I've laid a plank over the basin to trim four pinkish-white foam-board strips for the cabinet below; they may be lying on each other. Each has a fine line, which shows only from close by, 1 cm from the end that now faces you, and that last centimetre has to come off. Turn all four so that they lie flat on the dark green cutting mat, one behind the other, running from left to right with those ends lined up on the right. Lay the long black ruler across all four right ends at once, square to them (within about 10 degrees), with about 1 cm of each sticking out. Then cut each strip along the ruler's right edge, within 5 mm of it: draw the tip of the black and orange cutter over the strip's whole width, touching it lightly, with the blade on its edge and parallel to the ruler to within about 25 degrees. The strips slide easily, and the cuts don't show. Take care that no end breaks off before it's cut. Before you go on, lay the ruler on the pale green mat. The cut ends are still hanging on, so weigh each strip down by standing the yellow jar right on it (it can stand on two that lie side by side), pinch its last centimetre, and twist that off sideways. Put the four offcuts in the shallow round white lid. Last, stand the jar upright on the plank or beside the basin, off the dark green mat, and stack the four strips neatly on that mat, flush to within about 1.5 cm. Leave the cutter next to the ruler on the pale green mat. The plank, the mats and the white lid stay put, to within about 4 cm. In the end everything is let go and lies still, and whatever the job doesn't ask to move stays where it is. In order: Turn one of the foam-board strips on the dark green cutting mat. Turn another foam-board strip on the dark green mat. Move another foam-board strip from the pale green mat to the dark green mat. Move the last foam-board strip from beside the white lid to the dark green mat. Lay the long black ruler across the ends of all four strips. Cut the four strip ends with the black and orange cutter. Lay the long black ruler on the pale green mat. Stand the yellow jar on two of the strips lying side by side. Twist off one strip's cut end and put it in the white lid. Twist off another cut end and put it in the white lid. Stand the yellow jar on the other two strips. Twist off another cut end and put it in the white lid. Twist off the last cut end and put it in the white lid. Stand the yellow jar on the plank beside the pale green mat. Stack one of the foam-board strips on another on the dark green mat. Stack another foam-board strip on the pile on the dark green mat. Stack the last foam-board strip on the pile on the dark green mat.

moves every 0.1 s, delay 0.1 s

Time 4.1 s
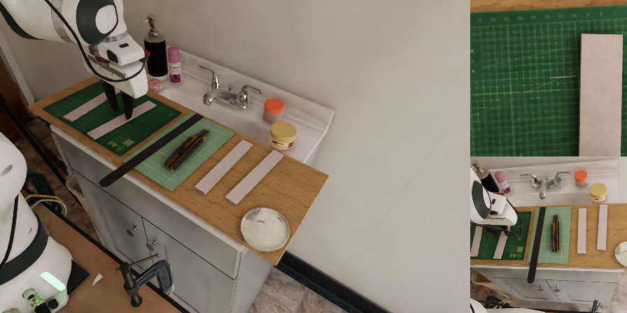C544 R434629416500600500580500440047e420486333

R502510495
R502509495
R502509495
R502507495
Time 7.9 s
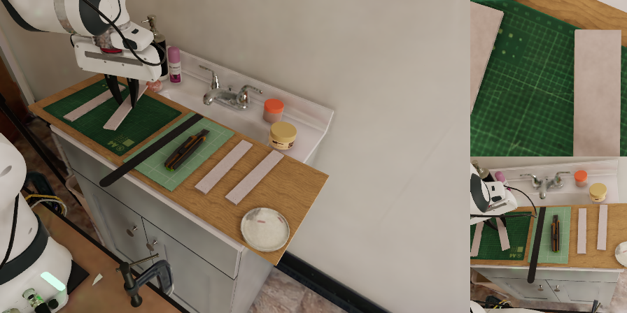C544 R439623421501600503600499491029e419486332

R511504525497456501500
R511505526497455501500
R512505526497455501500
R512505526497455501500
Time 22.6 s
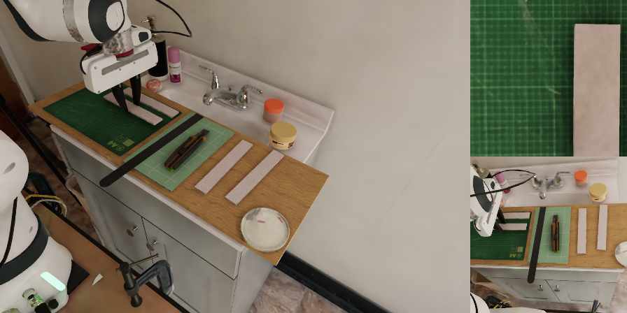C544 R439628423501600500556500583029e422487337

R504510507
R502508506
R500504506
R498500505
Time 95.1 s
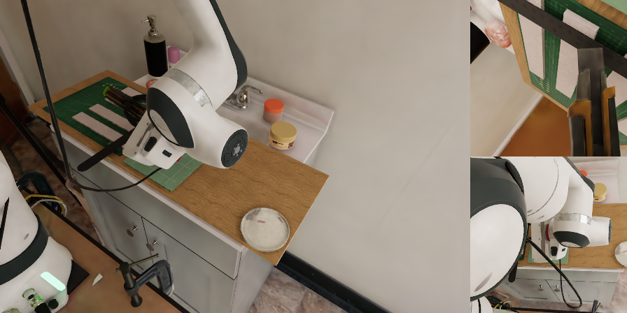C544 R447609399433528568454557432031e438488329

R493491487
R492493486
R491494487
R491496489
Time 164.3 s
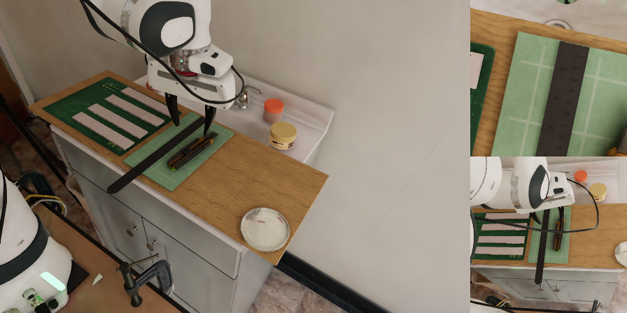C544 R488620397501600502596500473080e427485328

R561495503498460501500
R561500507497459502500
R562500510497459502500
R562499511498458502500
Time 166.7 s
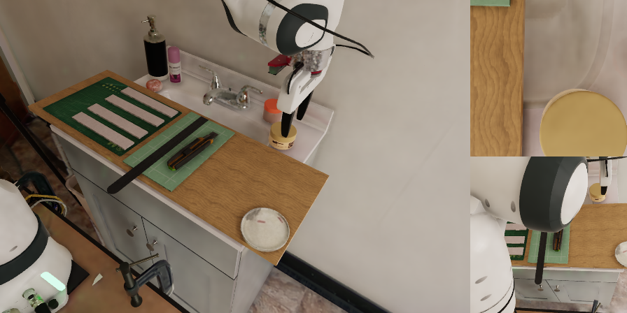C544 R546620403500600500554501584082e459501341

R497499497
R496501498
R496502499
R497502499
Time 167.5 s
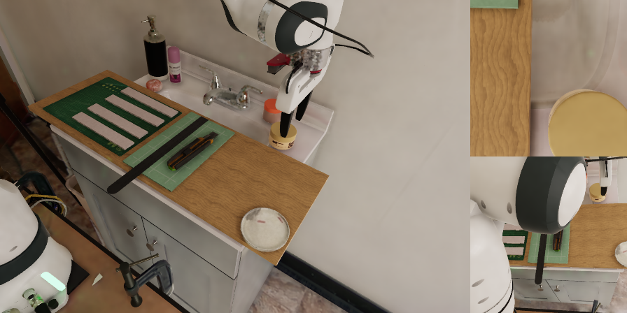C544 R545619402499600499554501584082e458500340

R501500502
R501500502
R501501502
hold
hold
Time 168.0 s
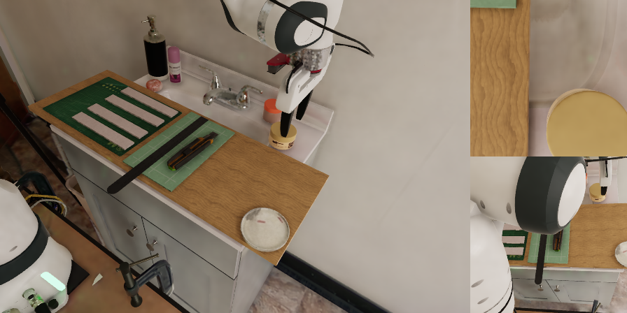C544 R545619402500600500555501584082e458500340

hold
R495506504
R491511507
R489517509
R489521509
R494521507
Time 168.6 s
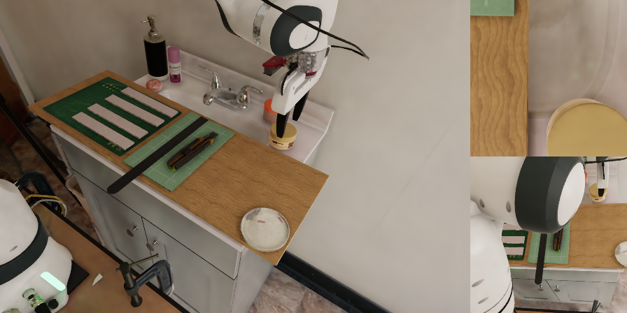C544 R542622404500600500555500583082e458500340

R499521505
R503519503
R505517502
R505515502
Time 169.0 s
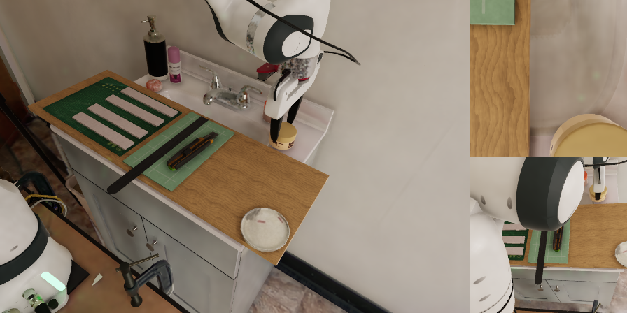C544 R540626405499600501555500583082e458501341

R505513502
R506511502
R506509502
R506508502
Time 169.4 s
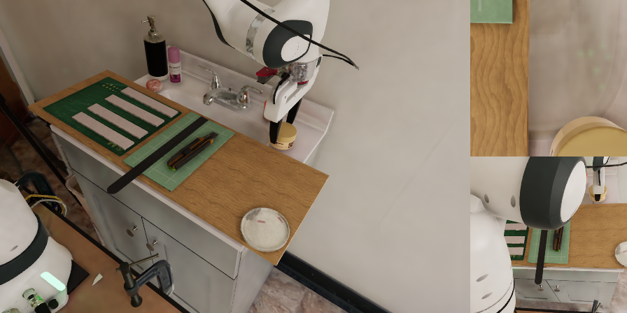C544 R540627405499600501555500583082e459501342

R506507502
R506507502
R506507502
R506505502
R506503501
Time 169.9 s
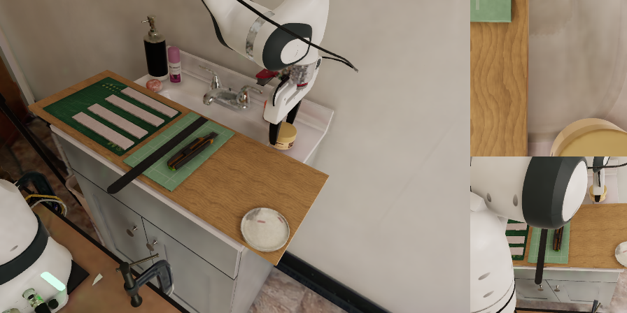C544 R540629405499600501555500583082e460502342

R505500501
R503499500
R501498500
R499498499
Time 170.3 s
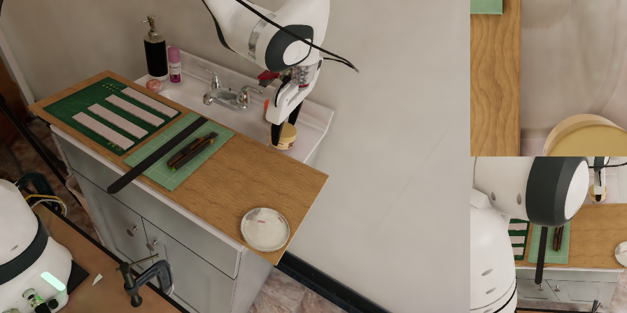C544 R542629405500600500555500584082e461503343

R499499499
R498499498
R498499498
R498499498
R498499498
R498499498
R498499499
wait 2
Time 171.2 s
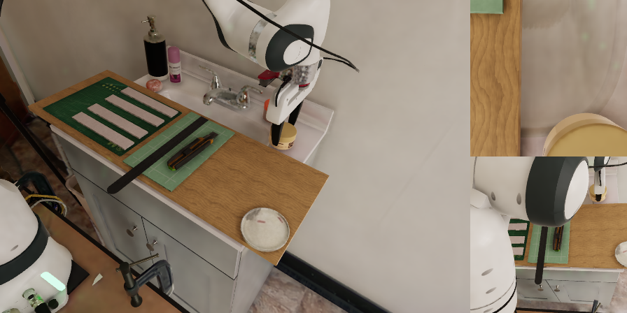C544 R542629405500600500555500584082e461503343

hold
R499499499500500500474
R499499500500500500474
R500499500500500500487
R500499500500500500487
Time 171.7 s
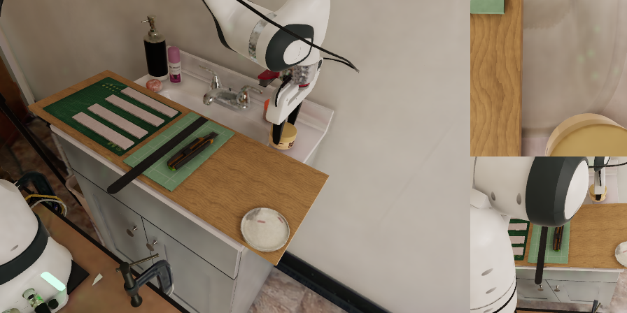C544 R542629405499600499555501584069e460502343

R500499500500500500487
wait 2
R500490500
R500481500
R493462499
R485445498
R458452493
R431466490
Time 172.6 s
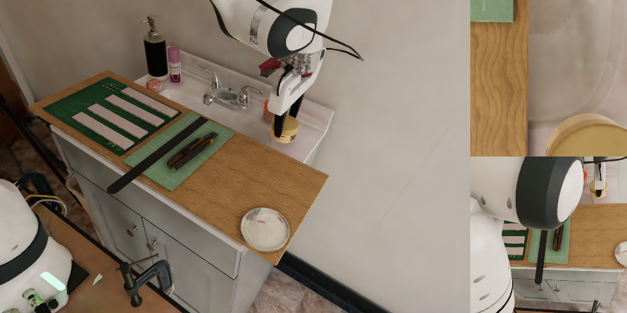C544 R541618405500600498555502584069e455498340

R408484485
R396496482
R395499487504501500490
R398498493505501499490
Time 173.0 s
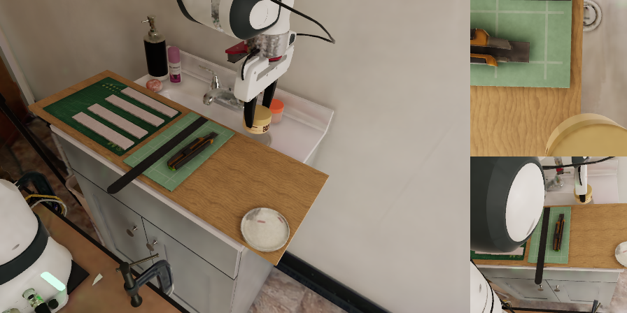C544 R519615402499600496554504584069e442491335

R402496505505501499490
R405495515505502499490
R410495528505502499490
R415496538504502499490
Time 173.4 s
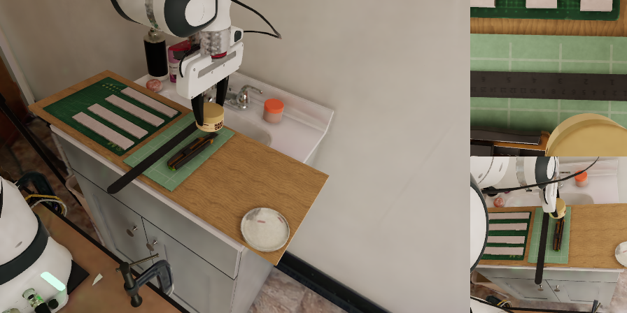C544 R490615403499600496554504584069e427486329

R419497544504501499490
R422498548505501500490
R424498550504501501490
R425498551504502501490
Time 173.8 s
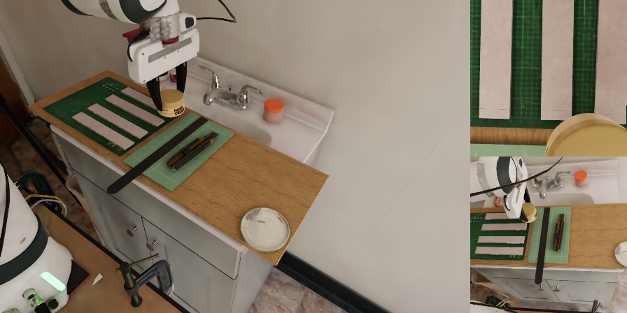C544 R461615417502600497554502584069e419485329

R429498553504502502490
R431500554503501502490
R443505548502500503490
R453510542501500503490
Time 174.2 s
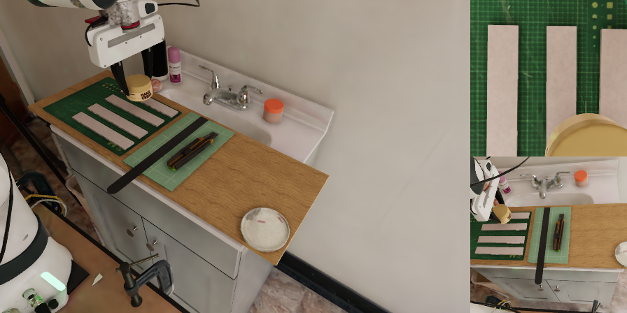C544 R439613429503600500555499584069e418485331

R471518531500500503490
R483524522500500503490
R492525516500500503490
R496523514501500503490
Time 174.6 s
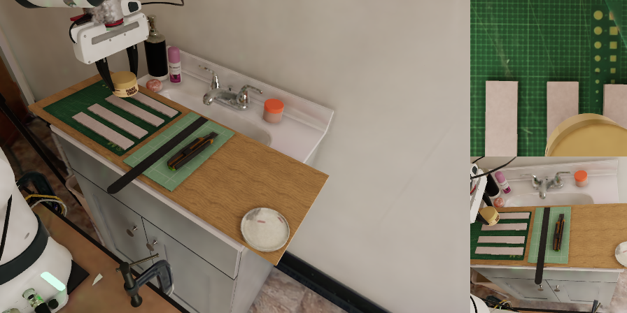C544 R432617434502600498555500583069e421487337

R497518513502500503490
R498514513502500502490
R500511512
R500509512503500501490
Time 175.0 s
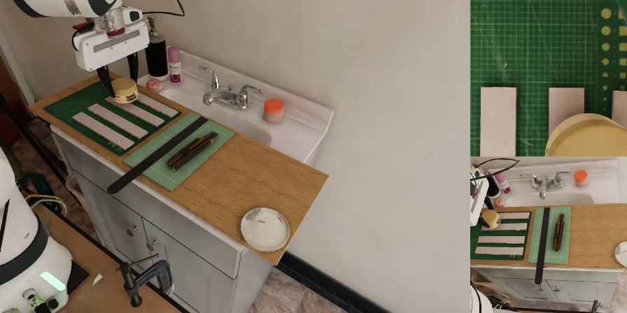C544 R431622434501600497555501583069e423488340

R500507512503500502490
R500506511503500502490
R500505511503500502490
R500504511503500502490
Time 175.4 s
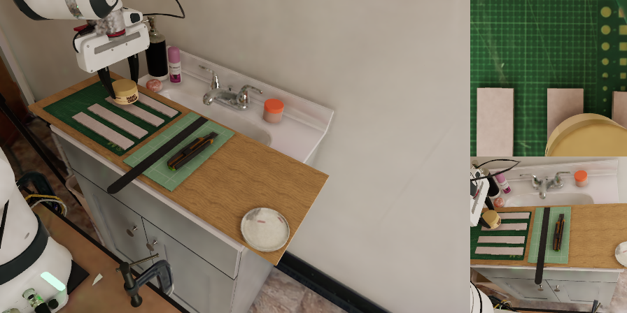C544 R432622435501600498555501583069e424489341

R499504510
R499504508
R500503506
R500502504
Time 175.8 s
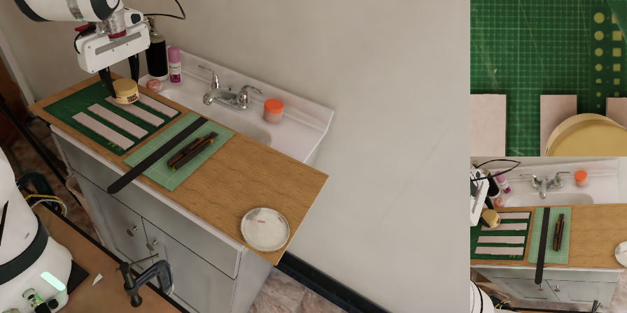C544 R431623437500600500555500583069e425489342

R501500502
hold
hold
R501499499
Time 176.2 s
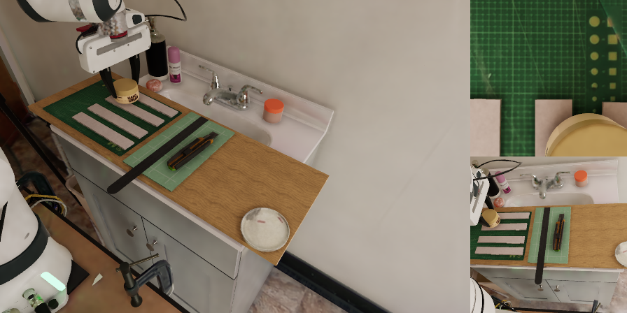C544 R432624438499600500556500583069e425489343

R501499498
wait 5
R499499498500499499514
R499499498500500499514
R499499498500500499510
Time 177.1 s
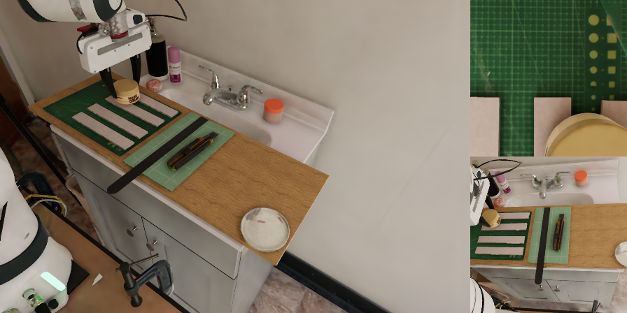C544 R432624438499600500555500583081e425489343

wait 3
R500490498
R501482498
R511471493
R521462486
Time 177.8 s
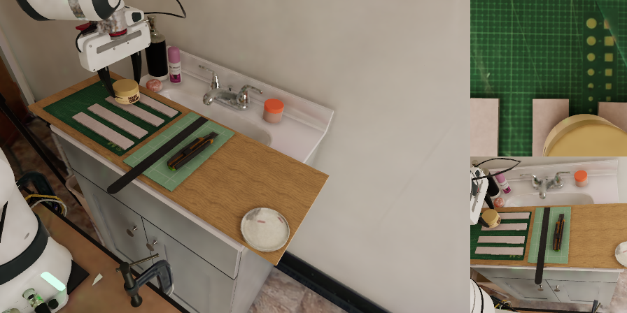C544 R432622438501600501555499584082e424489342

R543470475
R561481465
R573493458499501503460
R576501454499502503460
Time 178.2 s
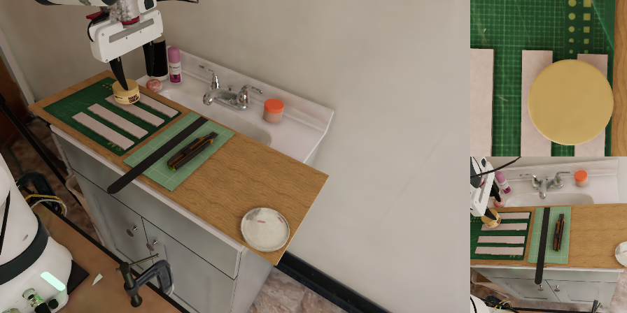C544 R449613432503600501554498584067e422486334

R566508460499502504474
R555511467500502504493
R533517480501501504500
R517522490502501503500
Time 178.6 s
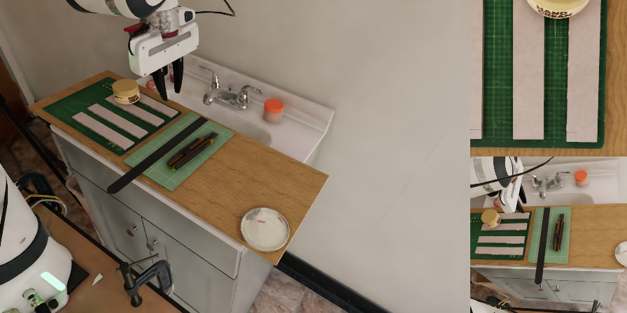C544 R470615420503600499555500584041e424486332

R503524498502501503500
R498524502501500503500
R498521503501500503500
R500518504
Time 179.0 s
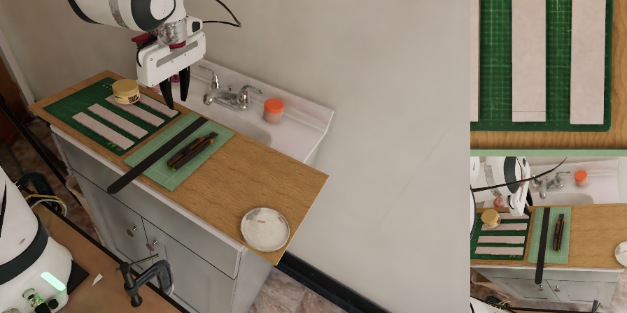C544 R471619418502600500555499583041e425486333

R501514504
R501511503
R502510503
R502509503
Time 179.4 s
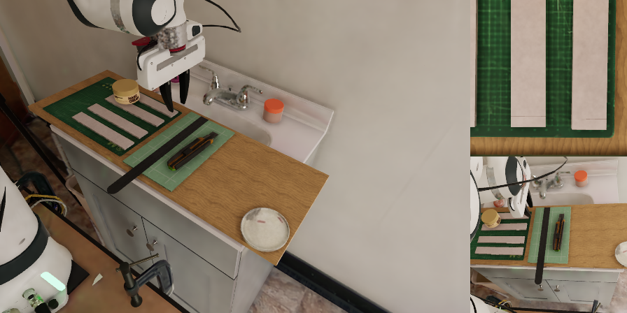C544 R471621419501600500555499583041e427487334

R502508503
R501506503
R500503503
R500500504
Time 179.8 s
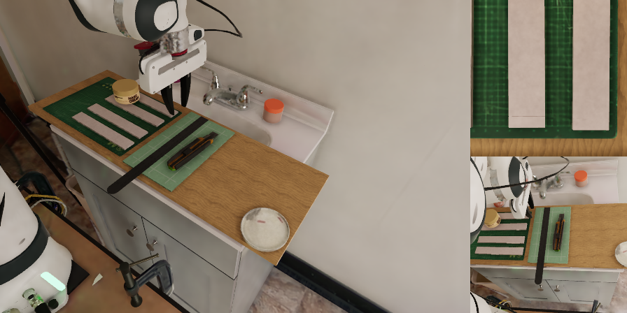C544 R471623418500600500556500583041e428487335

R499498504
R499497503
R499498501
hold
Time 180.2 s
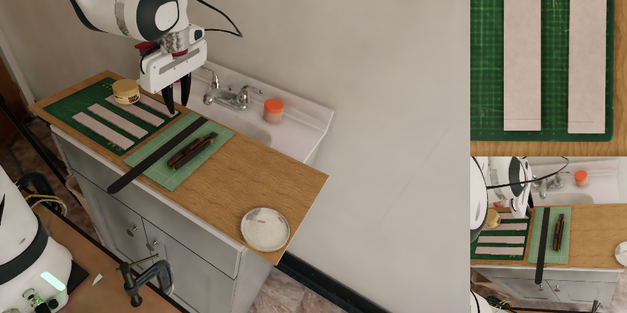C544 R471623420500600501555499583041e429487335

hold
R500500498
R500500498
hold
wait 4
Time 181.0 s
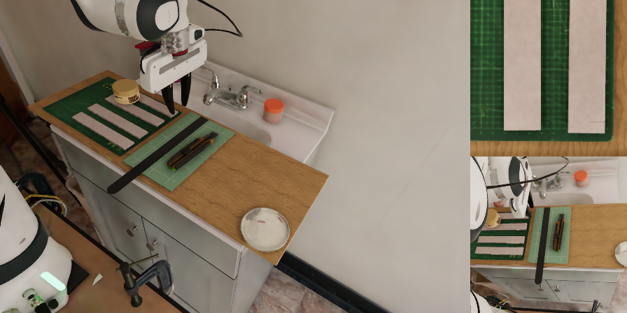C544 R471623419500600500555500583041e429487336

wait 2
R496504502
R493509505
R491514506
R491518507
R494519507
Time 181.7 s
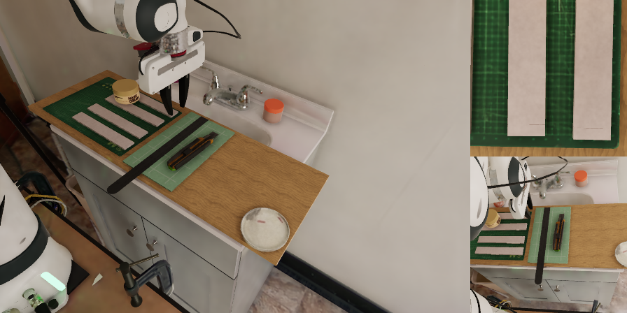C544 R469625419499600499554501584041e429488337

R497518508
R499515507
R500512507
R500509506
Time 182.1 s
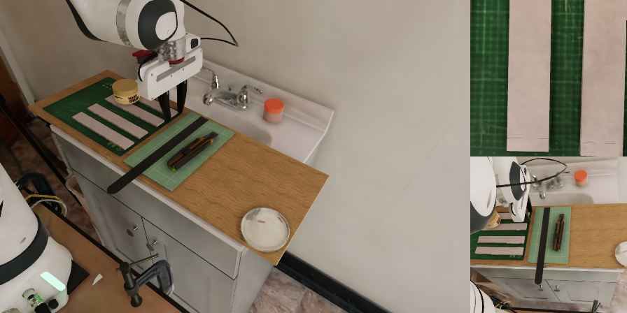C544 R468629420499600499554502584041e432489339

R501507506
R501505506
R501504506
R501504505
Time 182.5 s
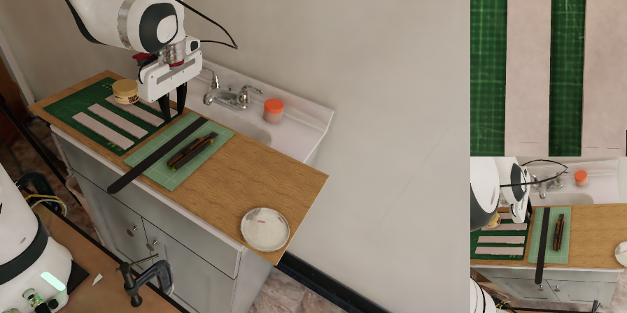C544 R468630420499600499554502584041e433489340

R501504505
R500504504
R500503503
hold
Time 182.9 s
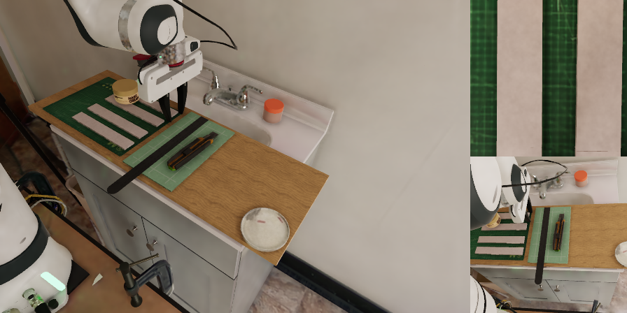C544 R468631421500600500555500583041e433490340

hold
hold
R501499500500500500480
R501499500500500500480
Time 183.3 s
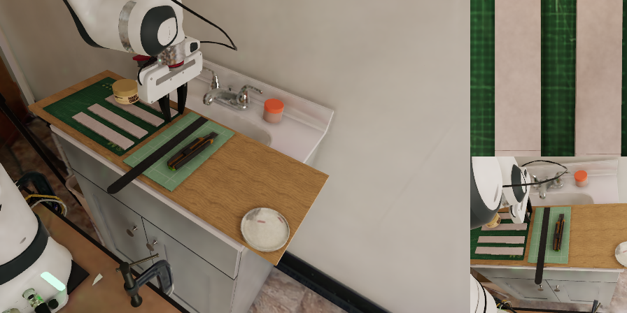C544 R468631421500600500555500583032e433490341

R501497500500500500489
R500498498500500500493
R500497498500500500493
R500497498500500500493
R500497498
R500497498
R501497498500496500490
R502497499500493500490
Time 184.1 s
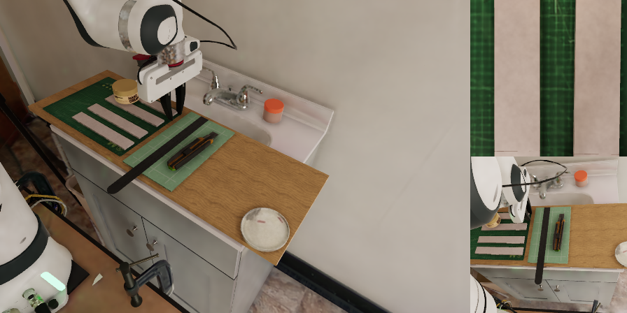C544 R468631422500600500555500583028e433490341

R503496499500485500490
R504496499500479500490
R506496499500474500490
R506496499500473500490
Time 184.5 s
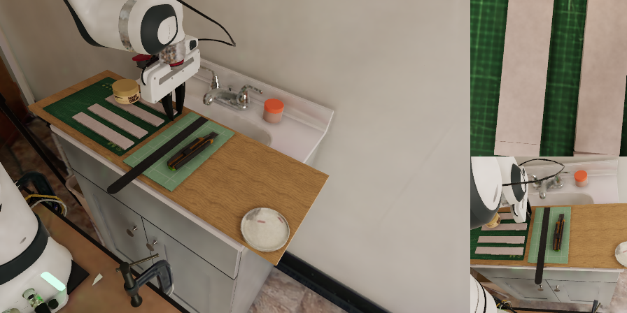C544 R468631422500600500541500591028e433490341

R507496499500472501490
R507496499500472501490
R506496500500472501490
R505496501500472501490
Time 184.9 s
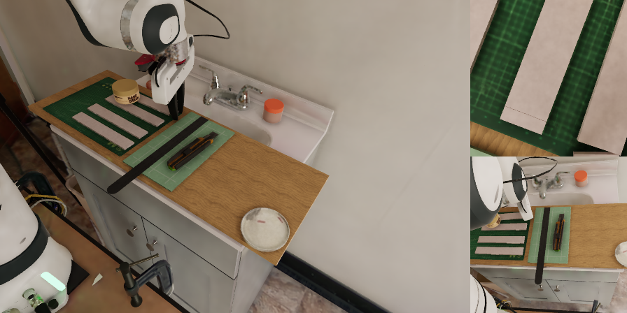C544 R470630422501600500515500599028e434490340

R505496501500473501490
R505495501500474502490
R507491498500481502490
R508488495500489502490
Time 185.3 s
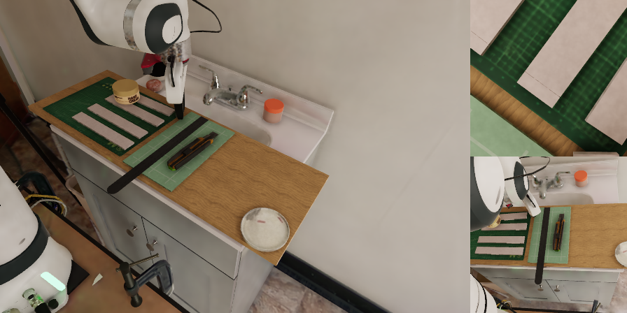C544 R473630422502600500490500599028e434490340

R505489494500495503490
R501490494500497503490
R497491494500498503490
R495492495499498502490
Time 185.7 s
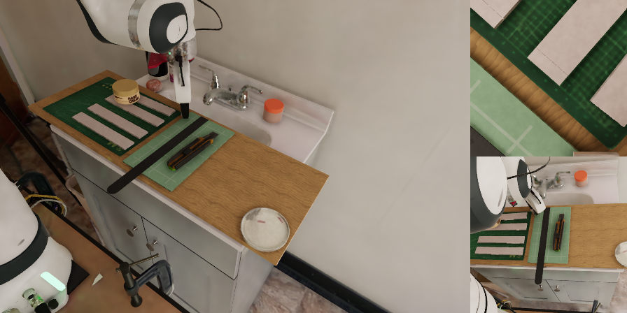C544 R475629422502600501487500599028e434490340

R495492495
R495492495
R496492495
R498493495
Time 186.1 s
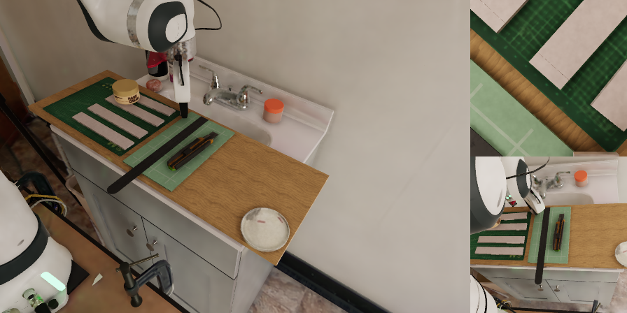C544 R474628422500600500486500599028e434489339

R499496496
R499499497
R499502498
R498503498
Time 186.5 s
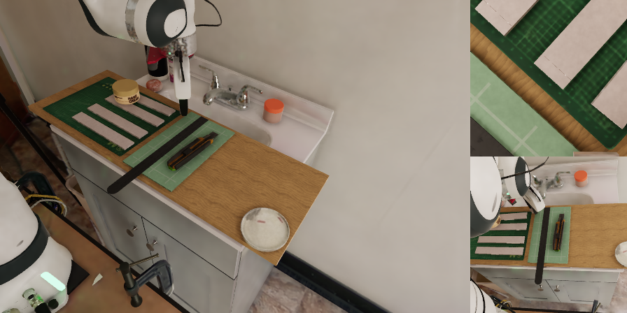C544 R474626421500600500485500599028e433489338

R499503498
R499502499
hold
hold
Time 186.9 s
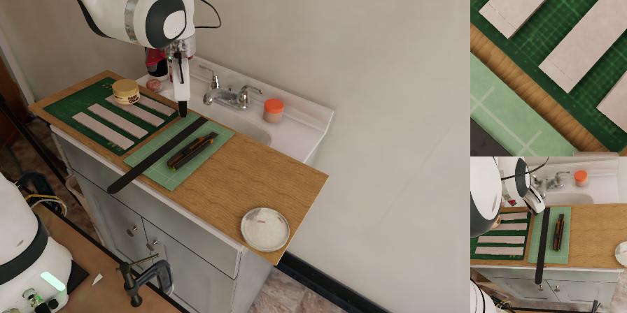C544 R474627420500600499485501599028e433489338

R501500502
R501500502
R501500502
hold
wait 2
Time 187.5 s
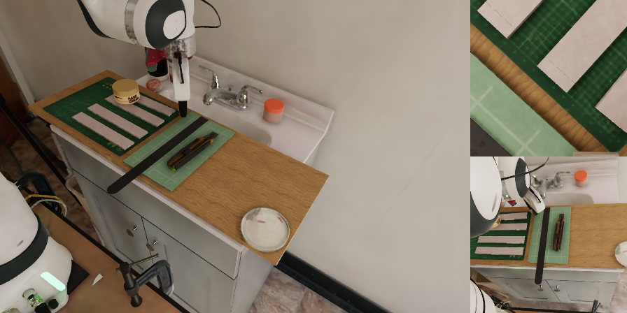C544 R474627421500600500485500599028e433489338

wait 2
R501493497
R503485495500502501490
R513481477500506500490
R522480458499509500490
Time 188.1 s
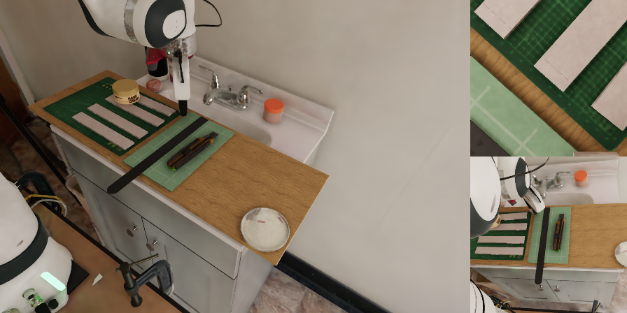C544 R474625421500600501487499599028e432488337

R532485435498513500490
R537490421498516500490
R539493415498517500490
R538495415499518500490
